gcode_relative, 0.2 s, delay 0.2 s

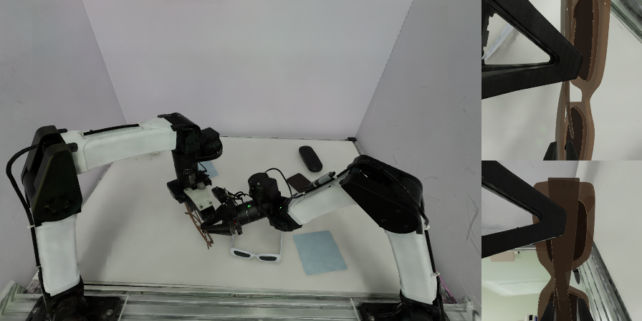R 177 98 129, -29 94 -18, 16 -14 -98, 15. L 234 141 144, -12 -2 -99, -59 81 6, 6. Camera -172 9 674, 75 0 -66, 2 -100 2

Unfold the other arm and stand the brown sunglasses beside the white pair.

T1 G91 G1 X1.1 Y-0.1 Z1.5 A0.1 B0.0 C-0.2 S8.6
T2 G91 G1 X-0.1 Y-0.4 Z0.1 A0.1 B0.2 C0.1 S0.0
